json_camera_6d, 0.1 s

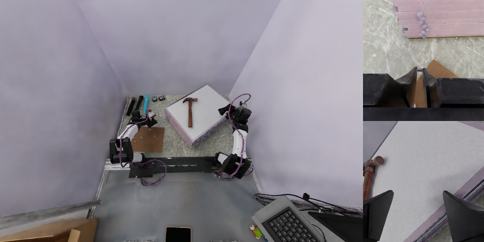R 338 -76 896, -18 -64 75, 84 29 46, 87. L -224 6 989, 73 -20 66, 56 72 -40, 10. Camera 977, 3 -51 -86
{"right": {"position": [0.338, -0.076, 0.896], "rotation": [0.510, -0.712, -0.483, 0.840, 0.293, 0.457], "gripper": 0.087}, "left": {"position": [-0.224, 0.006, 0.989], "rotation": [0.393, -0.661, -0.639, 0.561, 0.723, -0.403], "gripper": 0.010}}

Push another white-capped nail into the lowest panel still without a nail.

{"right": {"position": [0.338, -0.077, 0.895], "rotation": [0.510, -0.712, -0.483, 0.840, 0.292, 0.457], "gripper": 0.087}, "left": {"position": [-0.182, -0.031, 0.981], "rotation": [0.294, -0.654, -0.697, 0.644, 0.675, -0.361], "gripper": 0.003}}
